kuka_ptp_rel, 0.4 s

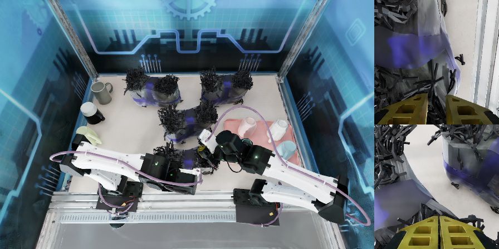R joints 63 51 43 -31 0 0, 137 -44 198, 36 69 -63, 89 -46 0, 0. L joints -98 81 79 -80 -23 -9, 29 43 205, 38 -18 -91, -92 -7 -38, 16. Camera -197 -9 963, 50 3 -86, 7 -100 0

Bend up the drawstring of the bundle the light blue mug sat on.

R: PTP_REL {A1 0.34, A2 -0.82, A3 -0.33, A4 -0.43, A5 0.16, A6 0.24}
L: PTP_REL {A1 1.93, A2 -0.41, A3 -3.44, A4 3.49, A5 0.34, A6 2.17}
L: GRIP(16.4)
